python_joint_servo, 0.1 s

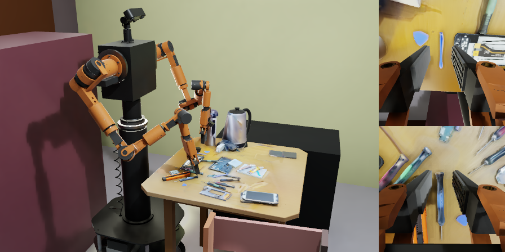R joints 131 -83 -125 -91 31 105 -1, 410 -114 48, 20 17 -97, 67 -74 1, 28. L joints -112 -89 148 -112 -26 123 -70, 359 175 94, -5 0 -100, -1 -100 0, 29. Camera 938 -1679 890, -32 88 -34, 94 34 0
right.servo_j([2.290, -1.449, -2.185, -1.590, 0.544, 1.832, -0.013])
right.gripper.move(0.028)
left.servo_j([-1.958, -1.561, 2.581, -1.963, -0.452, 2.153, -1.218])
left.gripper.move(0.029)

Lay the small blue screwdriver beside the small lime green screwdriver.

right.servo_j([2.322, -1.457, -2.156, -1.628, 0.565, 1.903, -0.004])
right.gripper.move(0.030)
left.gripper.move(0.030)
